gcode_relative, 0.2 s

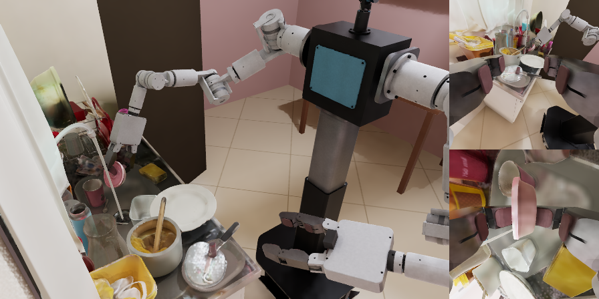R 798 -493 28, 50 22 -84, -76 -35 -55, 5. L 569 271 238, 39 -88 -28, -89 -44 13, 101. Base. Camera 1034 709 945, -46 -68 -56, -83 56 0

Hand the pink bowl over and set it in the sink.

T1 G91 G1 X2.5 Y3.1 Z-28.2 A0.3 B0.5 C0.4 S4.3
T2 G91 G1 X0.0 Y0.0 Z0.0 A0.0 B0.0 C0.0 S101.1
